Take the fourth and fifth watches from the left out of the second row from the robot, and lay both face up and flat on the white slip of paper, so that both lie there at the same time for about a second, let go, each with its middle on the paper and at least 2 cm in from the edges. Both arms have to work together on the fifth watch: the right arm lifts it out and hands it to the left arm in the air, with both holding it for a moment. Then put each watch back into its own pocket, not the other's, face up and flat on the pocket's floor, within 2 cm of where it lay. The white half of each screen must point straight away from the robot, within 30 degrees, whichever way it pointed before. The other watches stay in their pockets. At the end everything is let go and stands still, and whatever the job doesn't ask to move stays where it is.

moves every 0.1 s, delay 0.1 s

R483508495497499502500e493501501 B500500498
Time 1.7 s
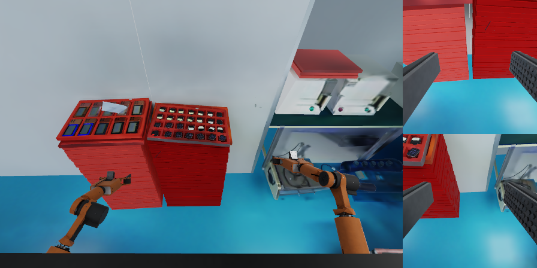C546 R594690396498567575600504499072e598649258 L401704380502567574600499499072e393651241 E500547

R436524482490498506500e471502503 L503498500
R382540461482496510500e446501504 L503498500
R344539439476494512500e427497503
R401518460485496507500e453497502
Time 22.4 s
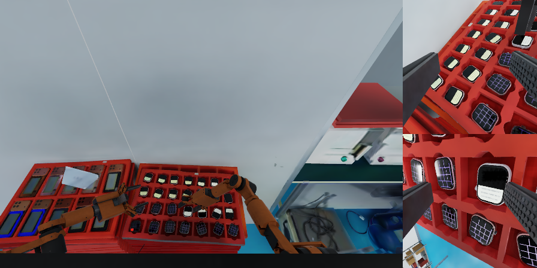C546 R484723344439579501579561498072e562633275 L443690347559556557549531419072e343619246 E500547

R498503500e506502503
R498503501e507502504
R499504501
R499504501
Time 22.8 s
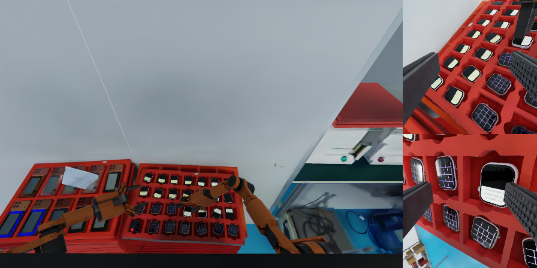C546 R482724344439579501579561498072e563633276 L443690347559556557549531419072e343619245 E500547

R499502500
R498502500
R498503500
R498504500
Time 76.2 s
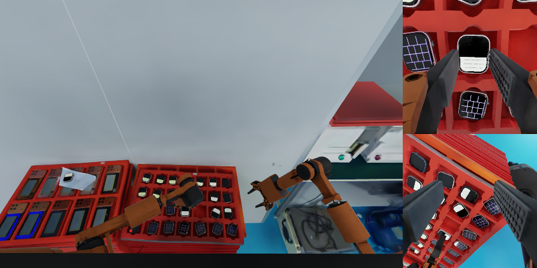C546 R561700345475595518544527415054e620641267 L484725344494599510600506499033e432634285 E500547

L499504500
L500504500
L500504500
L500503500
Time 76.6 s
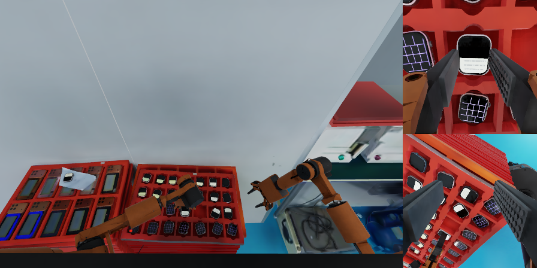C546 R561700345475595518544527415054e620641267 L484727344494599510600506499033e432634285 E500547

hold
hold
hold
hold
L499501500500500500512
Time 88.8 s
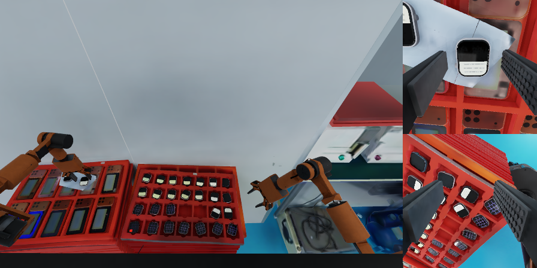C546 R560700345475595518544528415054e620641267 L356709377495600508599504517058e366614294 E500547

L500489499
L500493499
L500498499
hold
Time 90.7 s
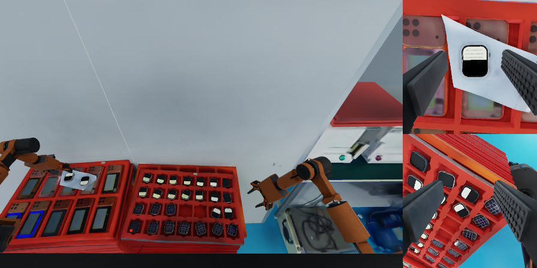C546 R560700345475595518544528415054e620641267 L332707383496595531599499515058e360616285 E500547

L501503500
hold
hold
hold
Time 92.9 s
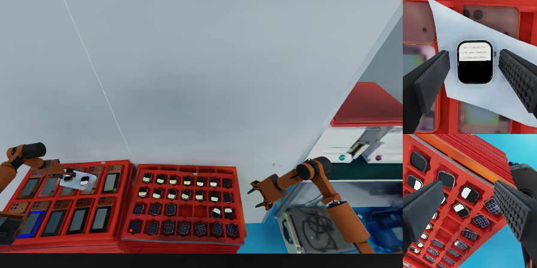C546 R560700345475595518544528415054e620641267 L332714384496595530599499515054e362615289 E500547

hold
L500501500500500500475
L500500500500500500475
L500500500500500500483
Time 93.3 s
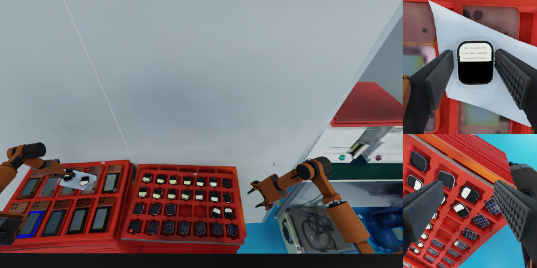C546 R560700345475595518544528415054e620641267 L332714384496595530599499515043e362615289 E500547

L500500500500500500490
L500500500500500500490
L500500500500500500490
hold
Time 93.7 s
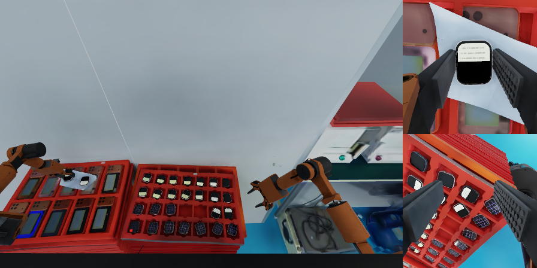C546 R560700345475595518544528415054e620641267 L332714384496595530599499515040e362615289 E500547

hold
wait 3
L500496500
L501491500
L501488500
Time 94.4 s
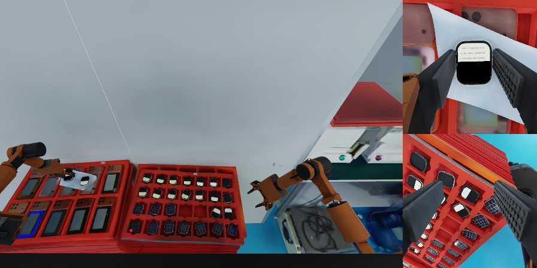C546 R560700345475595518544528415054e620641267 L332713384497595530599499515040e362615289 E500547

L499487499
L499492499
hold
hold
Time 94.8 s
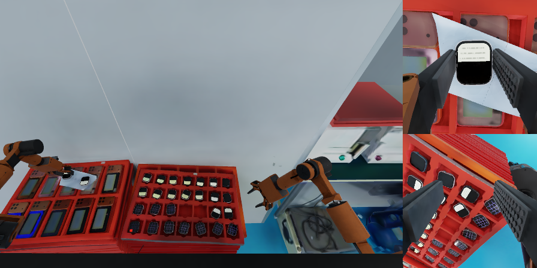C546 R560700345475595518544528415054e620641267 L333709384497595530599499514040e361616287 E500547

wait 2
L502497502e499500500
L509489507501501500490e498499500
L518478513502502501490e497498499
L528469516502504501490e495497500
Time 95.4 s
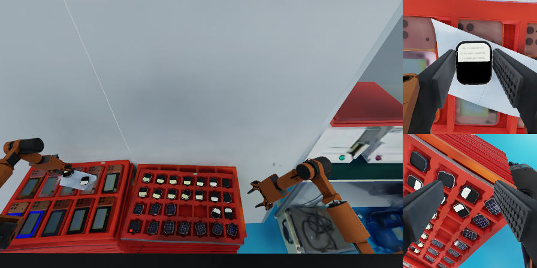C546 R560700345475595518544528415054e620641267 L335705386497595532599499514040e360615287 E500547

L539462516501505501490e494495501
L549458513501506501490e493494501
L558457506501507502490e493495500
L563459496501507502490e492495499
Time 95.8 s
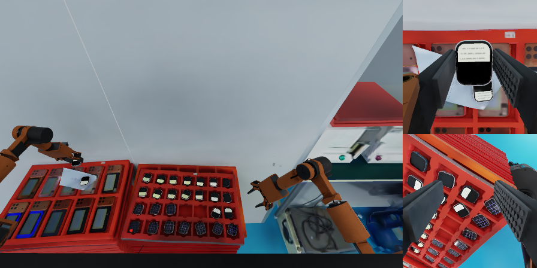C546 R560700345475595518544528415054e620641267 L353689392498594534600500507039e358614287 E500547

L566462487500508501490e492495499
L564466477499508501490e493494500
L561471470499507501490e493495499
L554475466499506501490e494496499
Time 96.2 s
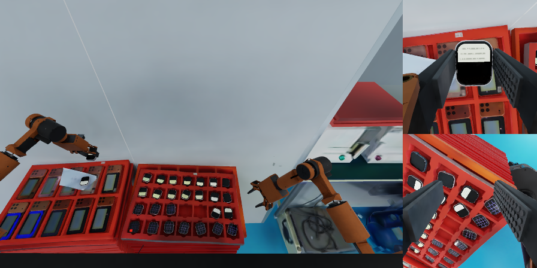C546 R560700345475595518544528415054e620641267 L380673386500594534600501497039e355611287 E500547

L545480465499506501490e495496499
L535484468499505500490e495497499
L524489474499504500490e496498499
L514494484e498499500
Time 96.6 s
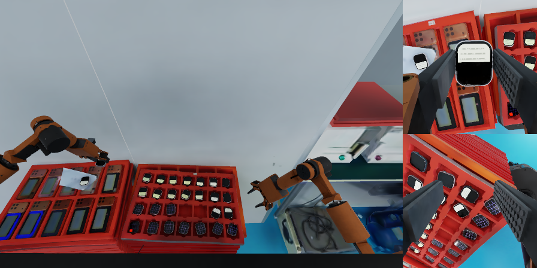C546 R560700345475595518544528415054e620641267 L398665372502595533599502490039e353610287 E500547

L505498494e499499500
hold
hold
hold
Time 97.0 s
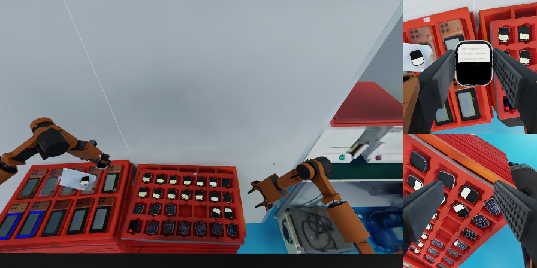C546 R560700345475595518544528415054e620641267 L401664369502595532599502489039e353610286 E500547

hold
L503505500e503503501
L512518502499498499490e513511503
L524535502497495499490e527522505
L538551500495494499490e542531506
L553562496495493500490e554536505
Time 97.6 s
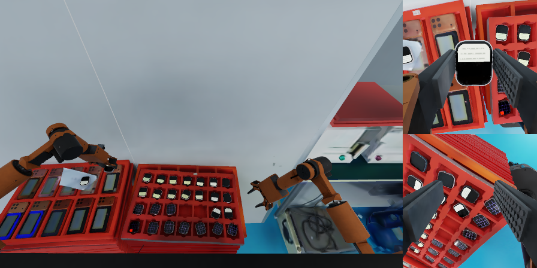C546 R560700345475595518544528415054e620641267 L407674370501596529600501494039e361616287 E500547

L566567490495493501490e565538502
L578566483496496501490e574537498
L588562478497497502490e581532493
L596553473498498502490e586525491
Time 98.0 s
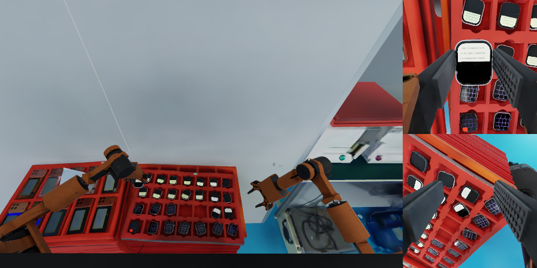C546 R560700345475595518544528415054e620641267 L435702365497597523600503503039e388630288 E500547

L600539471500501502490e586517488
L599525471502502502490e583509486
L594512474504503502490e576501485
L586501478505503501490e568496486
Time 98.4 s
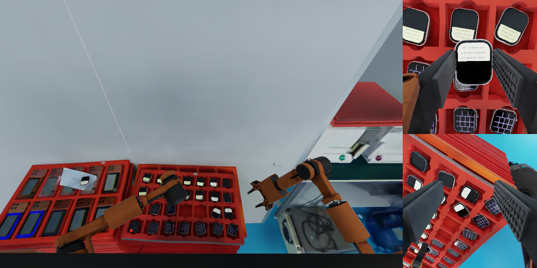C546 R560700345475595518544528415054e620641267 L475717353493597524600507503039e422637283 E500547

L572495482504503500490e555493487
L553492487504503500490e540492490
L532494492503502500490e523495494
L512498497e508498498
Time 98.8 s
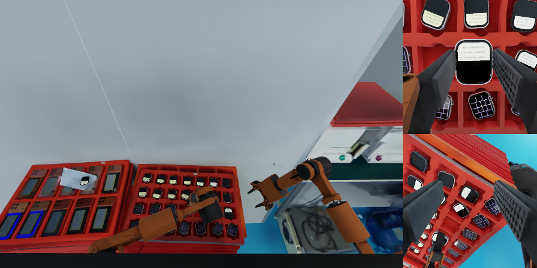C546 R560700345475595518544528415054e620641267 L502716346493595530600507499039e443634278 E500547

L502499500
hold
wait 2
L500509500e500500500
L498526500499500500490e501499501
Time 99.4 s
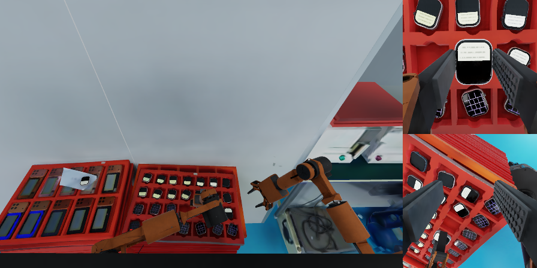C546 R560700345475595518544528415054e620641267 L504716346493595530600507499039e445634278 E500547

L497529499e501499501
L499515499e500500500
L500503500
hold
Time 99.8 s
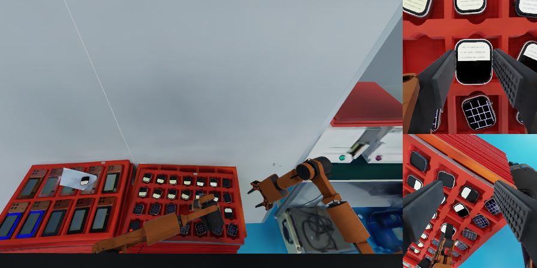C546 R560700345475595518544528415054e620641267 L502725345493595529600508499039e445634278 E500547

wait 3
L501501500
L502503500
L502504500
L502504500
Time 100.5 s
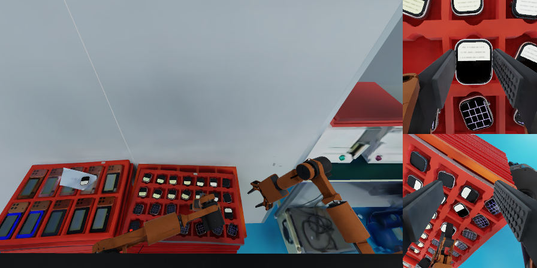C546 R560700345475595518544528415054e620641267 L503725345493595529600508499039e445634278 E500547

L501504500
L500503500
hold
hold
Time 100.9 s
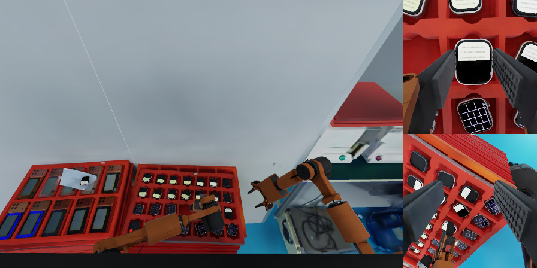C546 R560700345475595518544528415054e620641267 L503727345493595529600508499039e446633278 E500547

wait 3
L500500501
L500502501
L500503500
L500503500
L499504500
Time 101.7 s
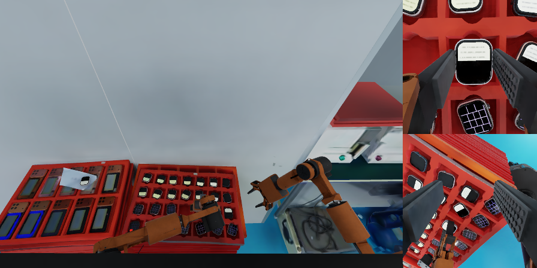C546 R560700345475595518544528415054e620641267 L503727345493595529600508499039e446633278 E500547

L500504500
L500504500
L500502500
Le502501496
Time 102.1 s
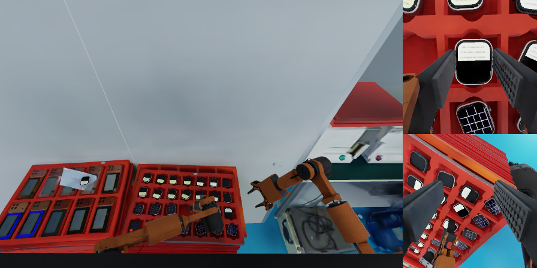C546 R560700345475595518544528415054e620641267 L503729345493595529600508499039e446633278 E500547

Le503501496
hold
hold
L500502500
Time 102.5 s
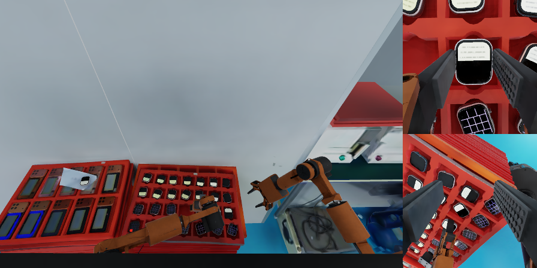C546 R560700345475595518544528415054e620641267 L503729346493595530600508499039e447633277 E500547

L500504499
L500504499
L500503499
L500503499
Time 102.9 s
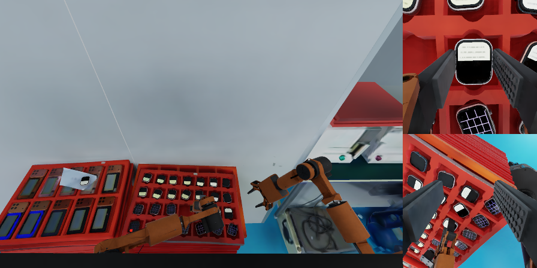C546 R560700345475595518544528415054e620641267 L503730346493595530600508499039e447633277 E500547

L500504500
L500504500
hold
hold
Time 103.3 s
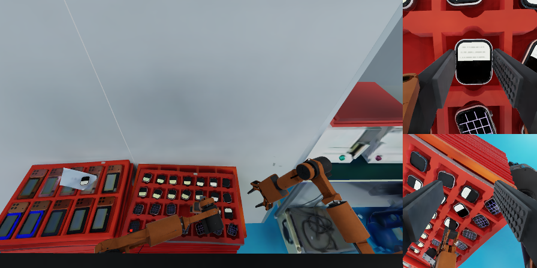C546 R560700345475595518544528415054e620641267 L503731345493595529600508499039e447633277 E500547

hold
hold
L500500500500500500514
L500500500500500500505
hold
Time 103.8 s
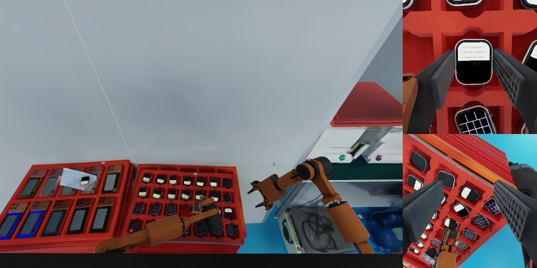C546 R560700345475595518544528415054e620641267 L503731345493595530600508499042e447633277 E500547

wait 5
L500499500
L501497500
L501493500
L501489500
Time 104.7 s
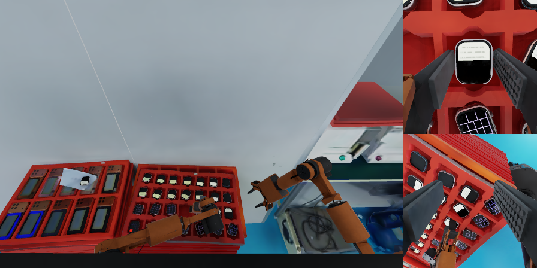C546 R560700345475595518544528415054e620641267 L503731345493595529600508499043e447633277 E500547

L501487500
L501486500
L500491500
L499498499
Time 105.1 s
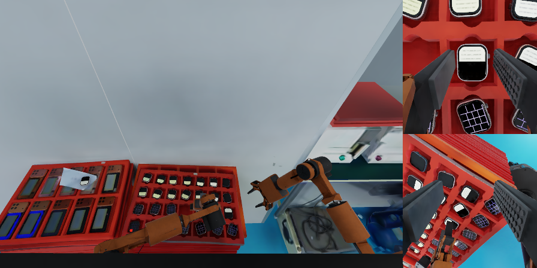C546 R560700345475595518544528415054e620641267 L504725346493595530600507500042e447633277 E500547

L500500499
hold
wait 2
L499499501499500499500e497501500
L497495502499499497500e492502502
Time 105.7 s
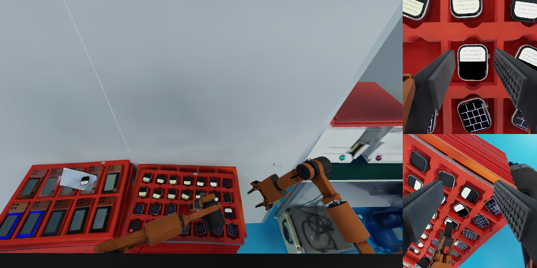C546 R560700345475595518544528415054e620641267 L503725346494595530600507499042e446634277 E500547

L495488504498497495500e485504503
L492483506497497493500e480505505
L491476508496498490500e474506505
L489469508496498489500e470506506
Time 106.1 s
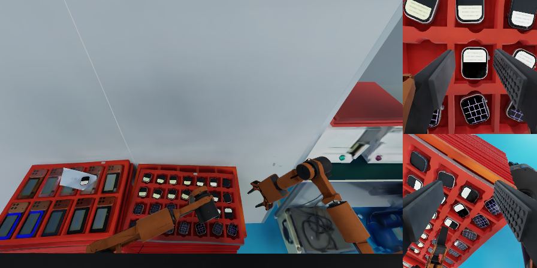C546 R560700345475595518544528415054e620641267 L502719347501597526600498502043e439636278 E500547

L488462508497499488500e467505507
L488456506498501487500e464504507
L487451504499503487500e464503507
L486450502500505488500e465501506
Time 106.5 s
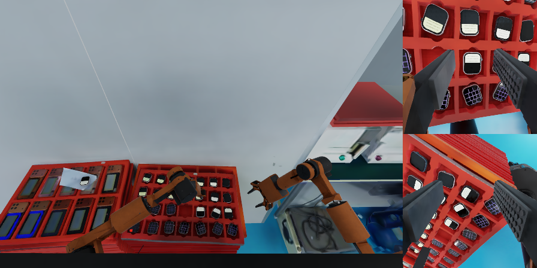C546 R560700345475595518544528415054e620641267 L497702350519596522598480502043e425638281 E500547

L486450500501505489500e467499506
L487453497502506491500e471498505
L489460495502506493500e476498504
L491470495501505494500e482498503
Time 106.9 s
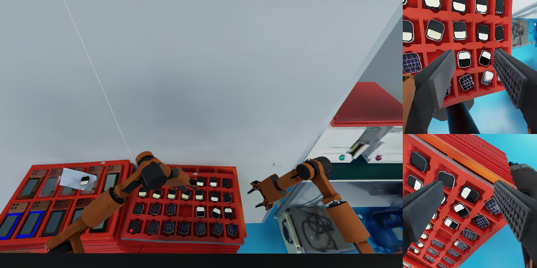C546 R560700345475595518544528415054e620641267 L493684350534592521594466495043e413638282 E500547

L495482497501503497500e489499501
L498494499e496500501
hold
hold
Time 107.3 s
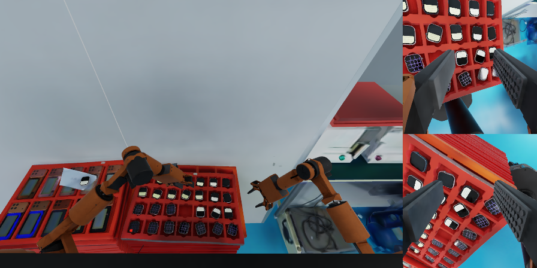C546 R560700345475595518544528415054e620641267 L490675349540589521592462490043e408637283 E500547

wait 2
L488508505500500502500e493499500
L453528520499499508500e477496503
L407549538497497514500e457490507
L362558549496494518500e441483509
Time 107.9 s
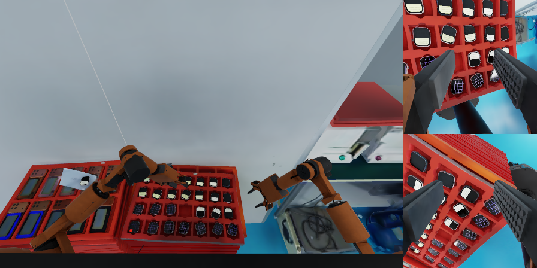C546 R560700345475595518544528415054e620641267 L476683354533592520595469490043e402636284 E500547

L409533530498496511500e462488505
L392526528497494511500e459484504
L337528535496491514500e441473505
L382515523498492510500e458480502
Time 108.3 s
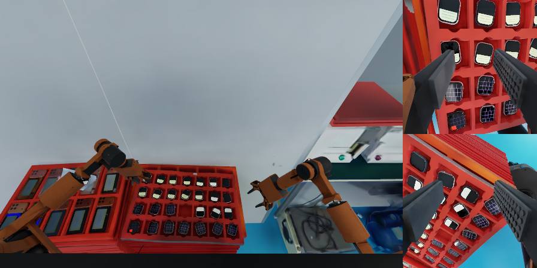C546 R561700345475595518544528415054e620641267 L425700369512598516599488499043e383629287 E500547

L389503514498492507500e463479500
L359497512498491508500e454471499
L359487508500489508500e455470497
L417489502501493504500e474481497
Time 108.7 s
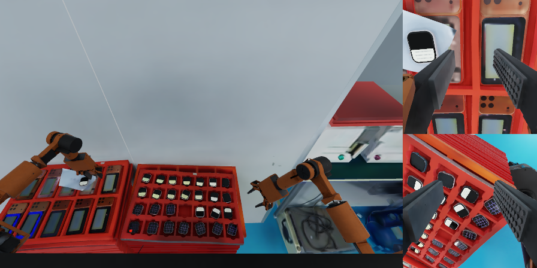C546 R560700346475595518544528415054e620641267 L375702375498599514599500511043e365619287 E500547

L469495500500497501500e490493499
L495499500
hold
hold
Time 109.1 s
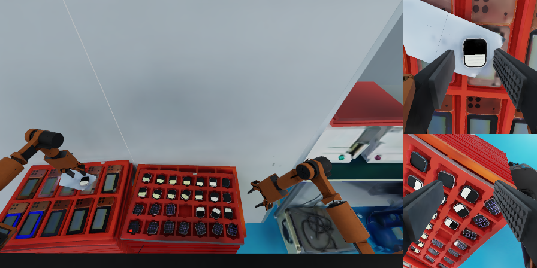C546 R560700346475595518544528415054e620641267 L355699376494599515599503516043e359615287 E500547

hold
L500510501e504502502
L501530501498500499500e513504509
L502533500497500498500e516503512
L502517499e508501507
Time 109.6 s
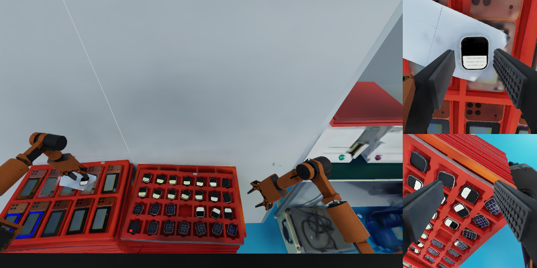C546 R560700346475595518544528415054e620641267 L355707375496599512599502516043e361616288 E500547

L502503502
hold
hold
hold
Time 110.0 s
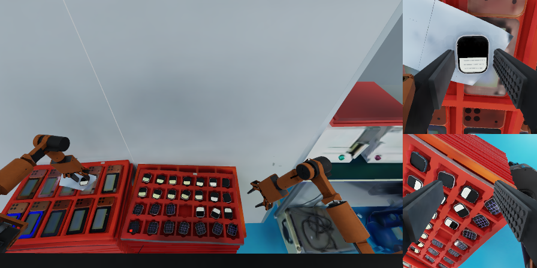C546 R560700346475595518544528415054e620641267 L356709376496599511599502516043e363616290 E500547

hold
L499502501500500500511
L498504501500500500511
L499503501500500500508
L500502501
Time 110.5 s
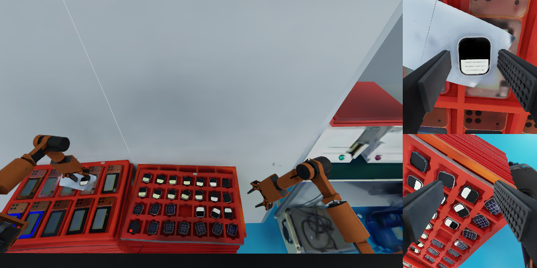C546 R560700346475595518544528415054e620641267 L355710376496599512599502516051e363616290 E500547

L500503500
L500504500
L500504500
L501504500
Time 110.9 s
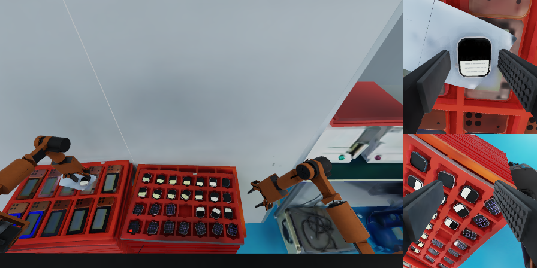C546 R560700346475595518544528415054e620641267 L355711376496599512599502516052e364616291 E500547

L501504500
L500504500
L500503500
L500503500
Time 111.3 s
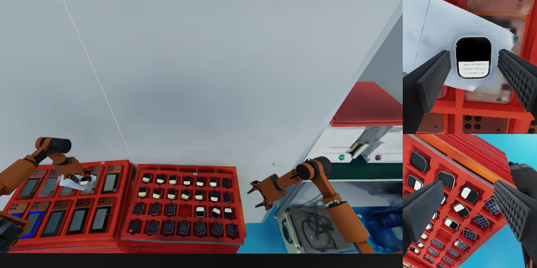C546 R560700346475595518544528415054e620641267 L356713376497599512599501516052e364616291 E500547

L500504500
L500504500
L500502500
hold
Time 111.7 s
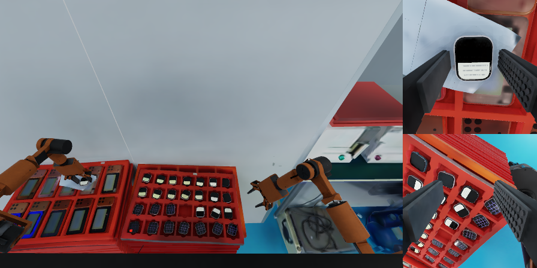C546 R560700346475595518544528415054e620641267 L356714376497599512599501516052e365616291 E500547

hold
hold
L500500500500500500476
L500500500500500500476
L500500501500500500484
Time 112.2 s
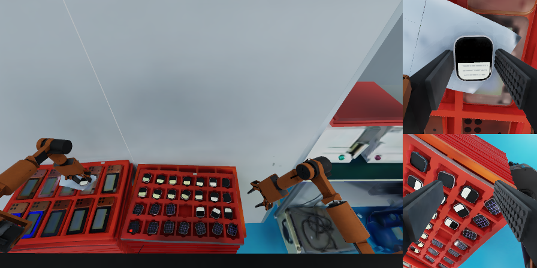C546 R560700346475595518544528415054e620641267 L355714376497599512599501516043e365616291 E500547

L501500501500500500489
L500500500500500500490
L500500500500500500490
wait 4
L500496500
L500491500
